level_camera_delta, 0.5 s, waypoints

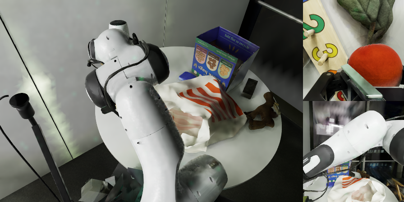R -126 845 859, 0 100 0, -60 0 80, 66. Camera 868, 1 75 66, 100 -2 0

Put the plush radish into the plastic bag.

R504323490501483499460
